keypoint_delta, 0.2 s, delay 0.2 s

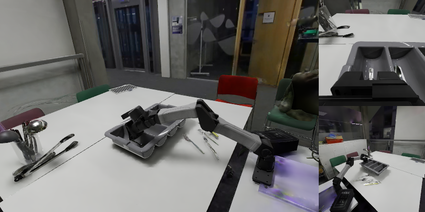R -193 573 835, -66 57 49, 59 -1 81, 7. Camera 646, -2 41 91, 100 5 0

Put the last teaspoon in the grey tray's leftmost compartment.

R500519499505504502496505491
